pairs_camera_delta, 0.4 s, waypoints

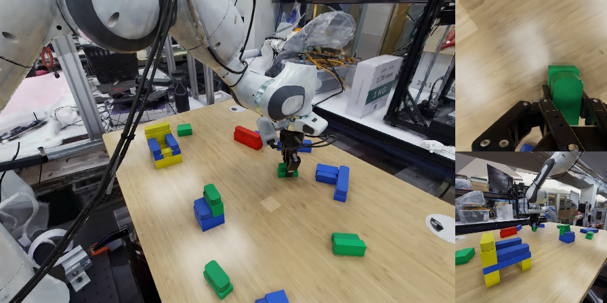R 200 61 772, 4 83 56, -4 -56 83, 31. Camera 508, -5 -83 -56

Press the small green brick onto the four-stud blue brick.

position x=-8 y=-5 z=-8 rotation rx=-0.1 ry=-0.1 rz=-0.1 grip=-31
